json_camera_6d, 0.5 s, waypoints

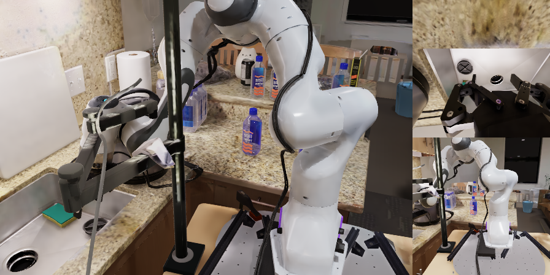R -339 204 1062, -26 85 47, -39 35 -85, 88. Camera 823, 0 -90 -43
{"arm": {"position": [-0.339, 0.204, 1.062], "rotation": [0.884, 0.402, -0.240, -0.390, 0.349, -0.852], "gripper": 0.088}}

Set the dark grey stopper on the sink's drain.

{"arm": {"position": [-0.402, 0.225, 1.050], "rotation": [0.981, 0.194, -0.029, -0.079, 0.257, -0.963], "gripper": 0.088}}
